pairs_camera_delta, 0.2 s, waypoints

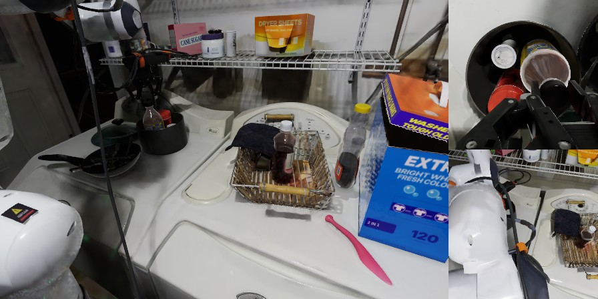R -275 -164 858, 9 87 48, -84 33 -44, 34. Camera 463, -6 -86 -51

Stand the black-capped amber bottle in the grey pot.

position x=-1 y=-2 z=+0 rotation rx=-0.2 ry=-0.6 rz=+0.1 grip=+26
